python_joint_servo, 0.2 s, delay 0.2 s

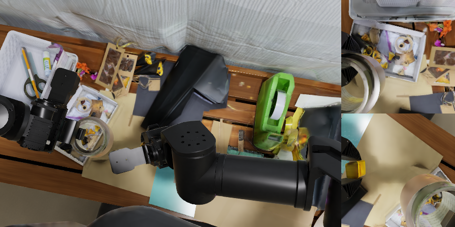R joints -51 -10 108 -97 2 52 35, 236 112 96, 1 29 -96, 82 55 17, 28. L joints 5 70 -38 -118 105 36 51, 213 301 127, 9 -1 -100, 0 -100 1, 16. Camera 159 27 1021, 19 6 -98, 30 -95 0
right.servo_j([-0.892, -0.181, 1.881, -1.693, 0.042, 0.909, 0.608])
right.gripper.move(0.028)
left.servo_j([0.090, 1.223, -0.657, -2.060, 1.835, 0.633, 0.887])
left.gripper.move(0.016)

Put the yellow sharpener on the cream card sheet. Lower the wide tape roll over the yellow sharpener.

right.servo_j([-0.730, -0.061, 1.860, -1.399, 0.130, 0.768, 0.579])
right.gripper.move(0.012)
left.servo_j([0.097, 1.237, -0.653, -2.057, 1.833, 0.632, 0.876])
left.gripper.move(0.000)
